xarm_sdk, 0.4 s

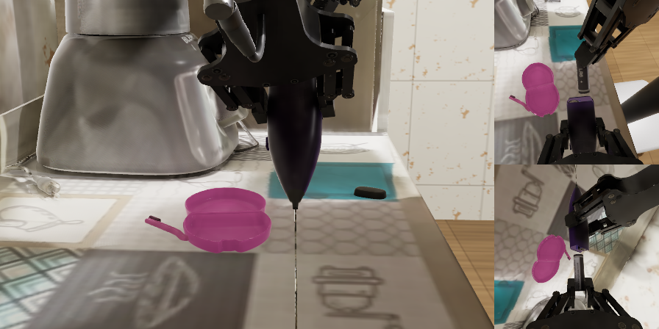R 390 51 190, 49 22 -84, 70 48 53, 12. L 402 115 130, -16 -75 -64, -99 10 13, 35. Camera 395 535 208, 8 -96 -27, -100 -8 -1
right.set_servo_cartesian([389.5, 50.7, 190.0, 147.7, 4.5, 121.4])
right.set_gripper_position(146)
left.set_servo_cartesian([401.6, 115.4, 130.4, 168.3, -49.1, -87.0])
left.set_gripper_position(407)

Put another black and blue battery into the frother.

right.set_servo_cartesian([388.1, 66.2, 176.1, 148.0, 4.1, 121.5])
right.set_gripper_position(0)
left.set_servo_cartesian([401.6, 115.4, 130.4, 168.4, -49.1, -87.1])
left.set_gripper_position(0)
